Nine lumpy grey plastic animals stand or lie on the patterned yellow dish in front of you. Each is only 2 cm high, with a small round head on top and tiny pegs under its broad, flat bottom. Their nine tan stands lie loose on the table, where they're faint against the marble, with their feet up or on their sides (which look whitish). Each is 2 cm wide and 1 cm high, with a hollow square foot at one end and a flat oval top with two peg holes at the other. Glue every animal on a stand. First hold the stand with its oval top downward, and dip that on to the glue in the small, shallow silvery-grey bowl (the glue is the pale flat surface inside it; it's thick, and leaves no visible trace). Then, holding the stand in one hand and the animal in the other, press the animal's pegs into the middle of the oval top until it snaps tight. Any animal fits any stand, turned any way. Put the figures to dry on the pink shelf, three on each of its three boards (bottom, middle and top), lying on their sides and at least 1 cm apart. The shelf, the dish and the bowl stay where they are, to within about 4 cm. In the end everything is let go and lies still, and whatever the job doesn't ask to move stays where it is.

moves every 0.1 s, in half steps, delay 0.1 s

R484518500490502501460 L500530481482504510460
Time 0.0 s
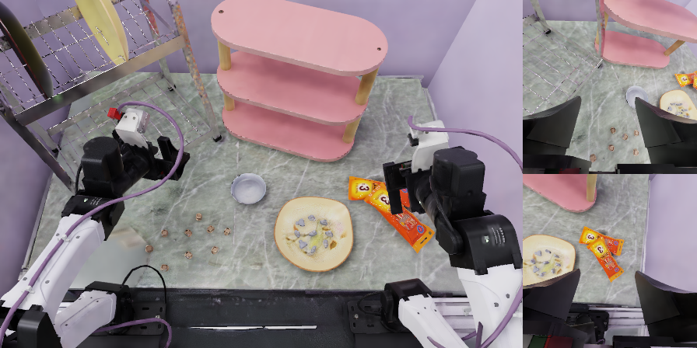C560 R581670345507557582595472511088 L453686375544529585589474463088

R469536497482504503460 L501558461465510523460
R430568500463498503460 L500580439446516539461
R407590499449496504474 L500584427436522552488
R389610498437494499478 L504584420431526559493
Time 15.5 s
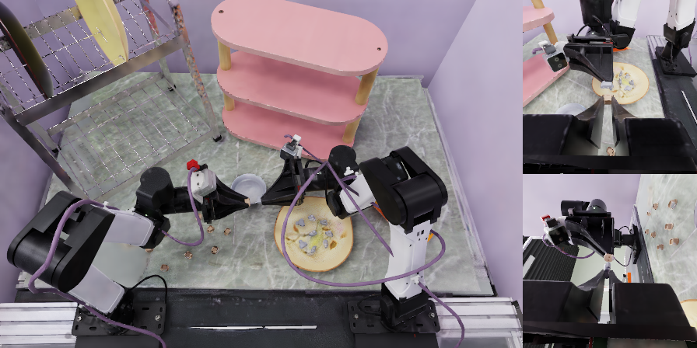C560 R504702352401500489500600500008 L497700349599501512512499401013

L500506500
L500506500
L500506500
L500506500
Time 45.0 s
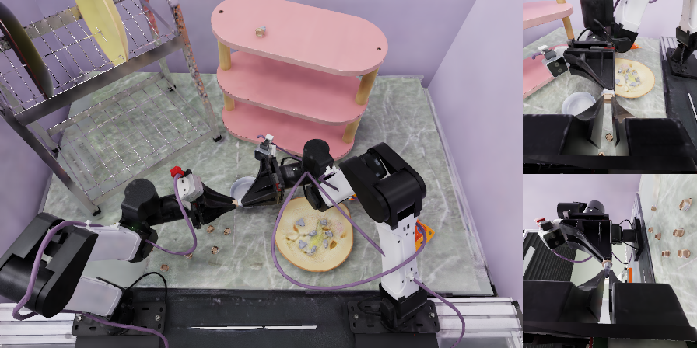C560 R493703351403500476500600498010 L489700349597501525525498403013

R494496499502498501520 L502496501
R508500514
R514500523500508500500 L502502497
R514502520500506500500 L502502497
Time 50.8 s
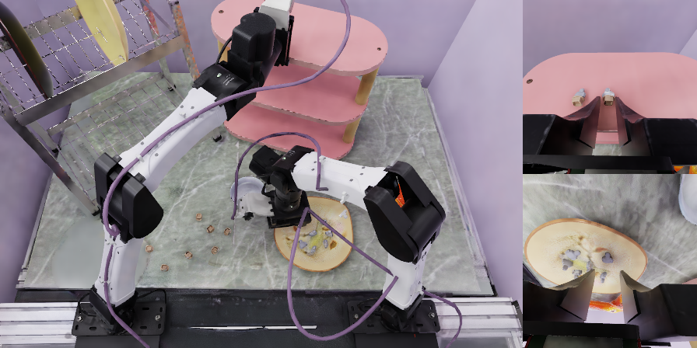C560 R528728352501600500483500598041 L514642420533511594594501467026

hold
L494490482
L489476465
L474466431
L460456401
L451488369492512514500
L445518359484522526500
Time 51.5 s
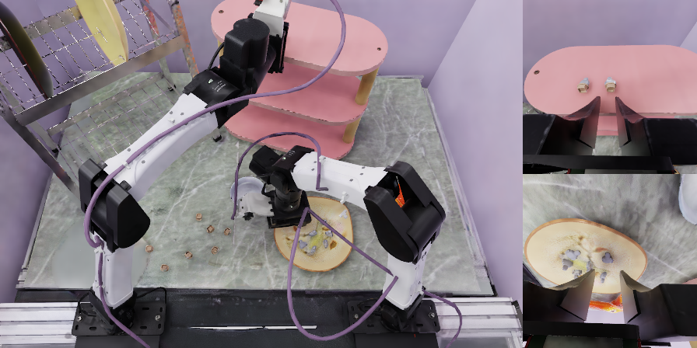C560 R528728352501600500483500598041 L510640412534513593594502465026

L434570366475534541512
L430620376467542557512
L429656382461548568509
L427670385458552573500
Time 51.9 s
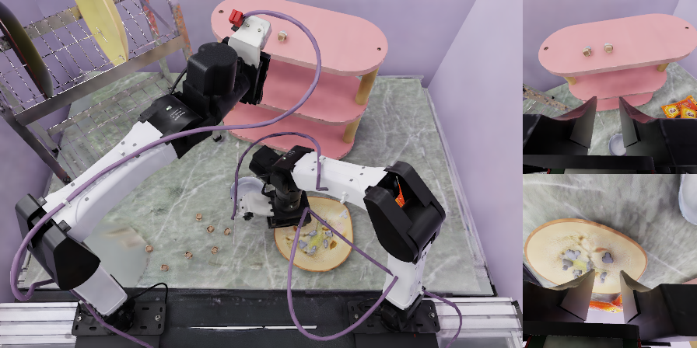C560 R528728352501600500483501598041 L500643390544524586587510452038

L416666388458550573500
L411658385459550571500
L411650380460552569500
L408648378460552569500
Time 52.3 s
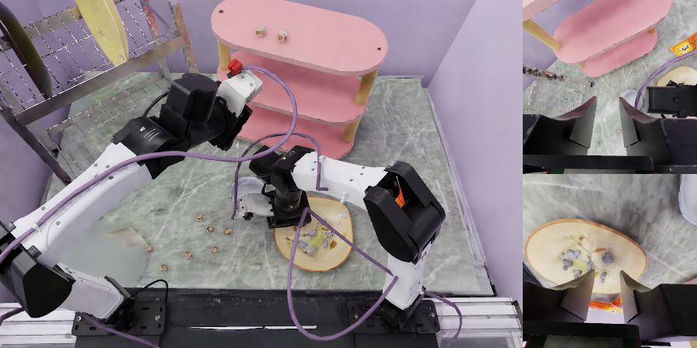C560 R528728352501600500483501598041 L488664375549552569570523433038

L407648380458552568500
L405648379458552568500
L404646376458552566500
L403642375457552563500
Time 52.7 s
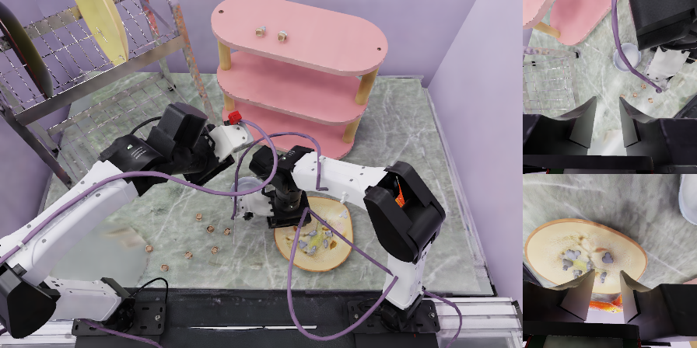C560 R528728352501600500483501598041 L476683359544575549546528416038

L404638374458552561500
L406634377458550561500
L407634376458550561500
L407632376456548560500
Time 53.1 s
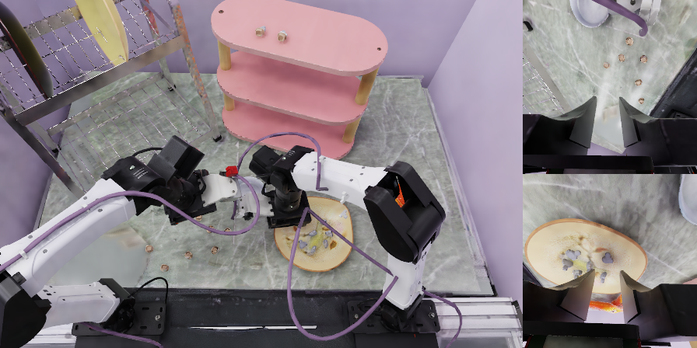C560 R528728352501600500483501598041 L464702343529592527522521405038

L413622386461544556500
L417610402467538550500
L431588428475530541500
L447572449483524532500
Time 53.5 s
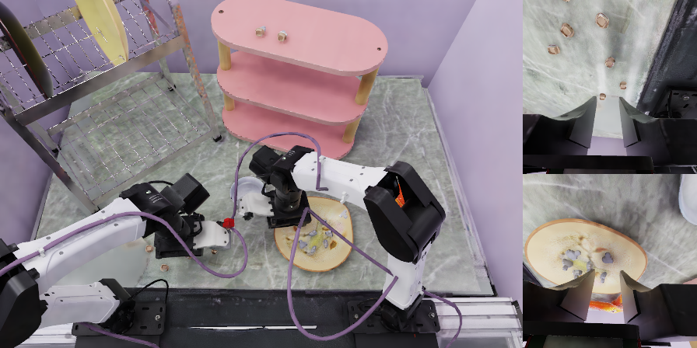C560 R528728352501600500483501598041 L454721328511599507501507400038

L464550471488518523500
L473540479490514520500
L477526484490510517500
L479518485491510515500
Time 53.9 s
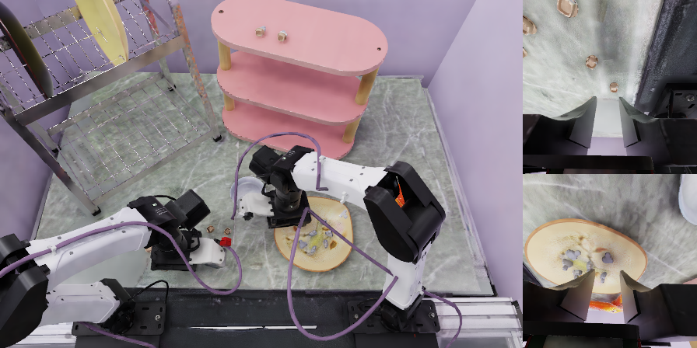C560 R528728352501600500483501598041 L451728324506600504495504400038

L477512484491508515500
L475510483491508515500
L474510482490508517500
L473510479490508517500
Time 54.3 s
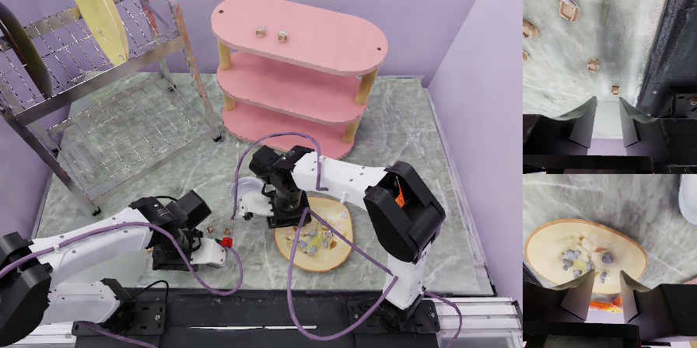C560 R528728352501600500483501598041 L451729325506600504495505400038

L475510480488508516500
L480506483490506513500
L484502488493502508500
L491498492
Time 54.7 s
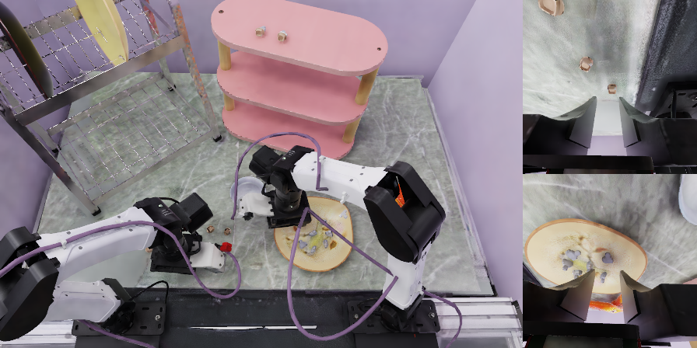C560 R528728352501600500483501598041 L449730323501600501491501400038

L496498495
hold
hold
hold
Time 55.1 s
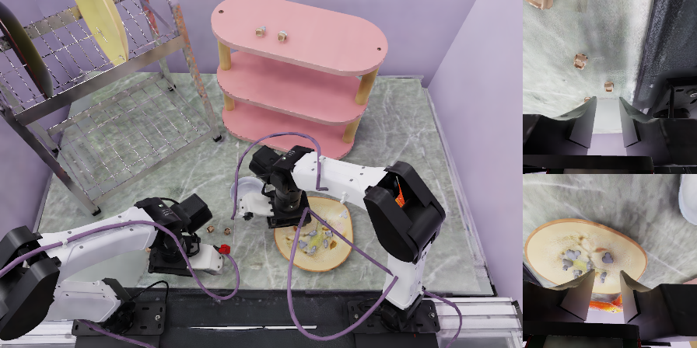C560 R528728352501600500483501598041 L448730322499600499491499400038

L503498502
hold
hold
hold
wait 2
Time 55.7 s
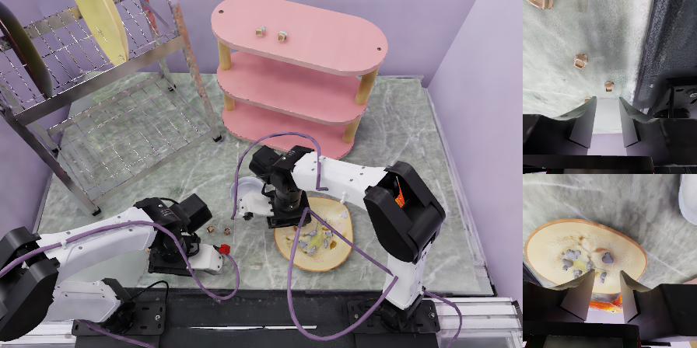C560 R528728352501600500483501598041 L448730322499600500491499400038

hold
R500510500 L502510501
R500518500 L503518502501502498500
R500526500 L503526502
R501530498 L503532502
R503534495500498500500 L505530503
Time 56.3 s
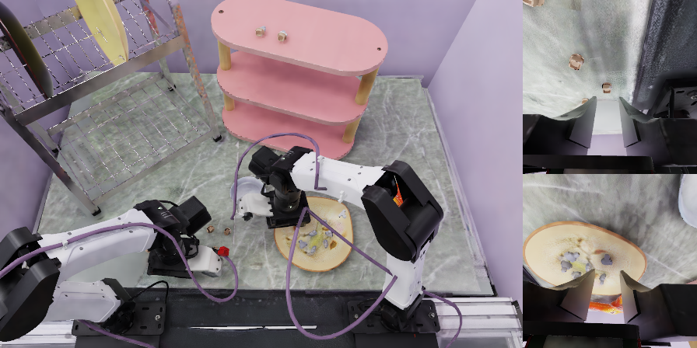C560 R528729352501600500483500598041 L447732322499600499491499400038

R507536492 L503530502500504500500
R505536491 L507522504
R504534493 L507516504
R503526495 L509510505
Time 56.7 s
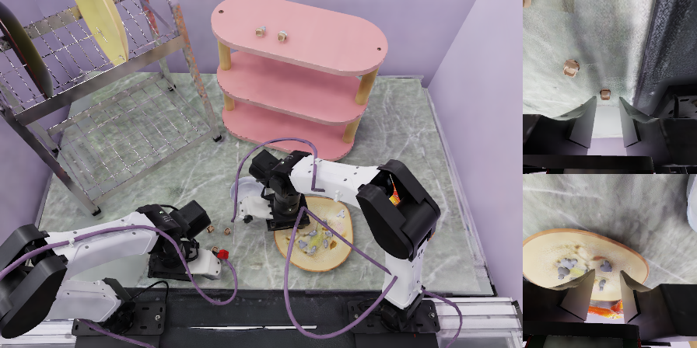C560 R528733352500600500482500598041 L447735321499600499491499400038

R504520493 L507506504
R504514493 L505506503
R507512492 L503506502
R508512491 L503506502
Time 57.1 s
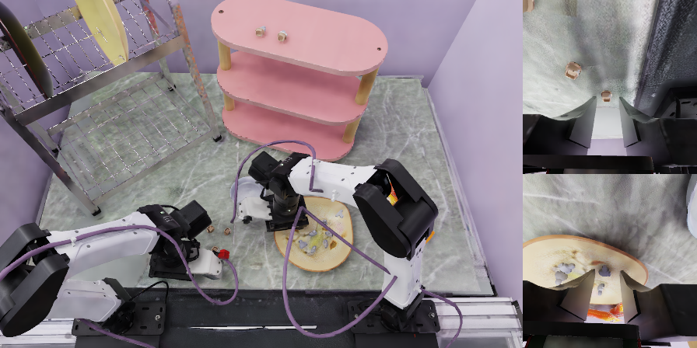C560 R527734352500600500482500598041 L447736322499600499490499400038

R508510491 L502504501
R508510491
R503504495
hold
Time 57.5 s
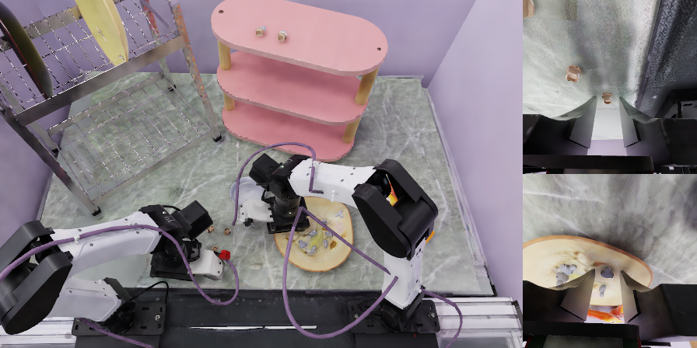C560 R528735351501600500482500598041 L448736322499600499489499401038

hold
R501502498500498500471 L500500500500500500471
R501502498500498500471 L500500500500500500471
R501500498500498500479 L500500500500500500479
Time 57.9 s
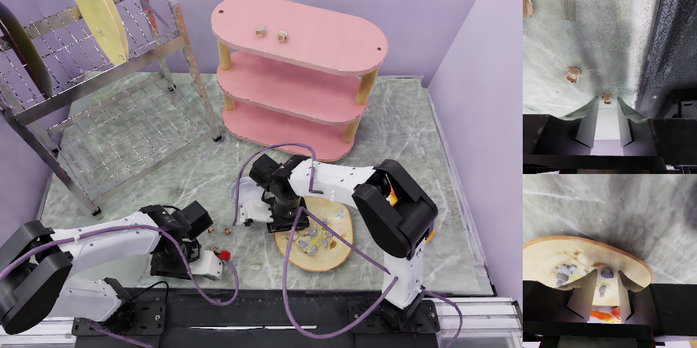C560 R528736351501600500482501598027 L448736322499600499489499401022

R499498502500500500492
R499498502500500500492
R499498502500500500492
L500498500500500500505
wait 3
R504474498498500499490
R510450492496500495490
R519426495497514498490 L497478498499500502500
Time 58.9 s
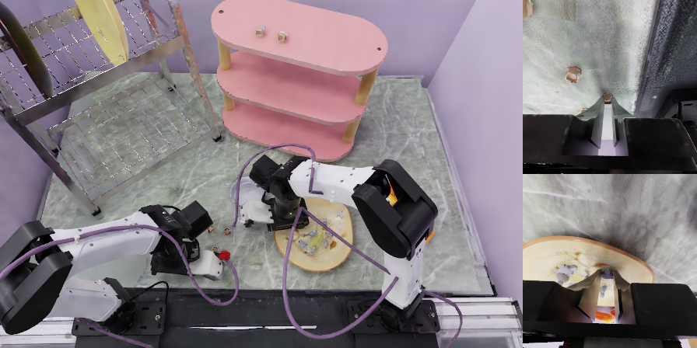C560 R529736351502600499481501598020 L448736322499600499489499401013

R528404503500528504490 L494456494498500503500
R553396513501552510490 L516440517500500500500
R576396518501574514490 L541430541504500498500
R597404522501590514490 L575444574
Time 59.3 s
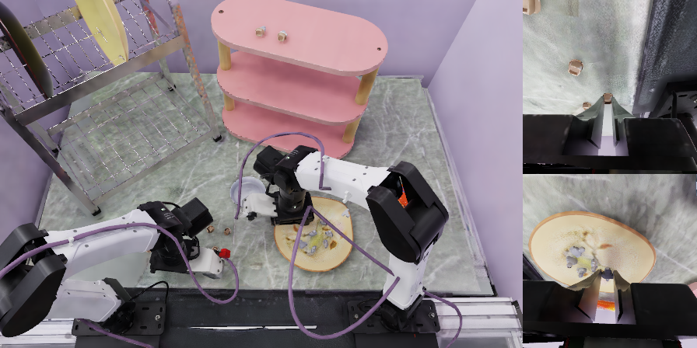C560 R532726351500600497491503600020 L449732323499600500488499401013

R605414517496594514490 L593464594
R603420511496594514490 L604480606497498505500
R601422510495592516490 L610486611497498505500
R599420511498592515490 L610482611
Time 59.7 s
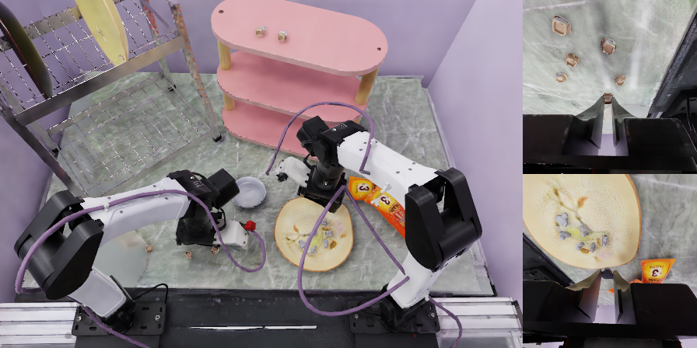C560 R549716355493600497534505594020 L464726338499600500488500401013

R598418513498592515490 L607480609497498505500
R588424514500584516490 L602482606494498506500
R581430514501576514490 L601482604493498508500
R560442509502560513490 L592490596497498505500
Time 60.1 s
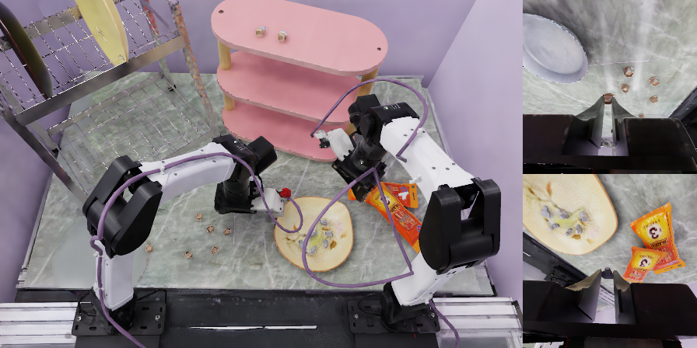C560 R564707358486599500569510571020 L485725358500600501489501401013

R544450505501548510490 L581496587498498503500
R527458502502534508490 L548514555
R520464503503528507490 L525528532498498503500
R512472500504520505490 L499540506494498506500
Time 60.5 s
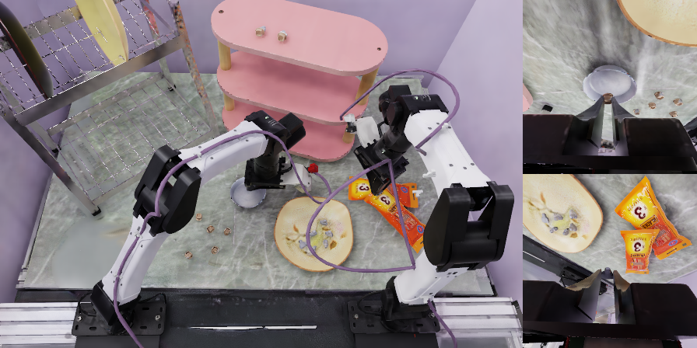C560 R572703359483598502582513556020 L500726372502600502489502401013

R509476501505516503490 L491542499497500505500
R503478502505512503490 L491542499
R503478502506510501490 L489544498498498503500
R505478503506510501490 L495536504
